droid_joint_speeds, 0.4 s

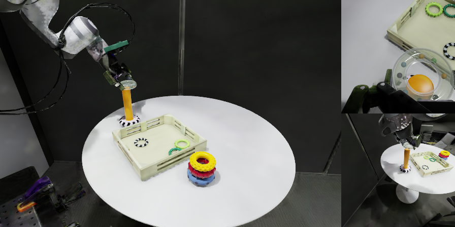R joints 26 36 12 -87 -49 109 -57, 639 272 203, 30 -55 -77, -89 -46 -2, 84. Camera 187 -489 531, 60 64 -48, 72 -69 0

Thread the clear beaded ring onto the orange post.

[0.00, 0.00, 0.00, -0.01, 0.00, 0.00, 0.00, 0.50]
